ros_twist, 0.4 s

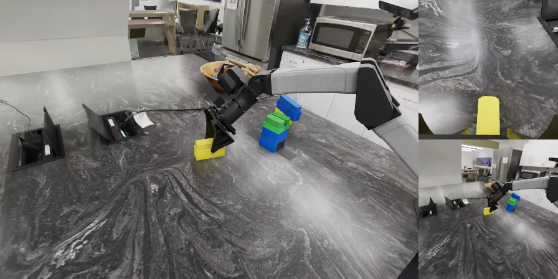R 588 85 42, 45 60 -66, 80 -60 0, 53. Camera 298 563 454, 43 -69 -58, -83 -56 5

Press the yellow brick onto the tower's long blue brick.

twist: {linear: {x: -0.001, y: 0.001, z: 0.002}, angular: {x: 0.00, y: 0.00, z: 0.00}}
gripper: {position: 0.054}
